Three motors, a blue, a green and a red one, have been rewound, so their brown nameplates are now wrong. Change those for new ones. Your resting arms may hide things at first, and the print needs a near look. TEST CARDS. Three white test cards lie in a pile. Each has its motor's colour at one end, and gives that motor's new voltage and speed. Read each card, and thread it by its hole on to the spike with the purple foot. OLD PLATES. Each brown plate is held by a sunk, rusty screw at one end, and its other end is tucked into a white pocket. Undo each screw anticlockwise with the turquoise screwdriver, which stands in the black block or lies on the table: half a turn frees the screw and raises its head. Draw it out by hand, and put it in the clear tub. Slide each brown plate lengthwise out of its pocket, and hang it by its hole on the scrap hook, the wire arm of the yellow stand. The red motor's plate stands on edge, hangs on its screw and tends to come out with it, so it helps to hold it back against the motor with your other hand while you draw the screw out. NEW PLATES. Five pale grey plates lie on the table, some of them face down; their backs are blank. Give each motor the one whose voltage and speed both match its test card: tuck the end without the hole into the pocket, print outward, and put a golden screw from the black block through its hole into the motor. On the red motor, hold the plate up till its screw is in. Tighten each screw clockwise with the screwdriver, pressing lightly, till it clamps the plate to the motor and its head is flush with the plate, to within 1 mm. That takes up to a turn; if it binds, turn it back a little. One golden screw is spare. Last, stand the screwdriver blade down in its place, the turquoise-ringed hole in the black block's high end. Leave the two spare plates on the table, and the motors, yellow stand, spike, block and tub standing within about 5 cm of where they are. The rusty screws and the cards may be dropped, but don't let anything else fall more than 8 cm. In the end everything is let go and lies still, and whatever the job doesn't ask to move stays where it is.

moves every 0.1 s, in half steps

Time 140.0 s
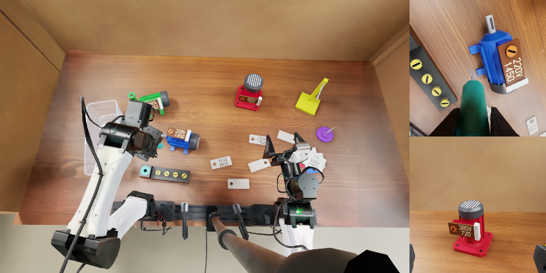C569 R563679323487498599599507513095 L455686314509597525547474585022

L461532476482510507490
L450534468478508509490
L438542459473508511490
L455532474480508509490
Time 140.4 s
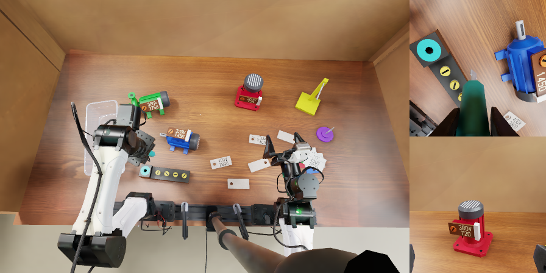C569 R563679323487498599599507513095 L447690309505599515550485585022

L457532478482508509490
L457534478480508509490
L453536474479506511490
L459532478480506509490
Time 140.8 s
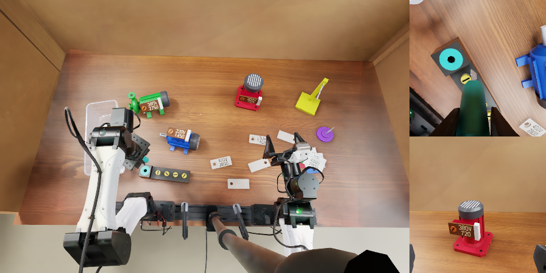C569 R563679323487498599599507513095 L442694305502600509554491584022

L465528482482504509490
L475522487486502505490
L482522493490500502490
L486524497492498502490
